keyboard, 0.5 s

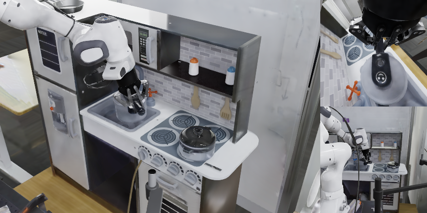R -79 688 1130, 28 96 3, -88 27 -39, 29. Camera 778, 0 52 86, 100 0 0

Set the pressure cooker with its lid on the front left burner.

> a2 r7 s11 e3 x29
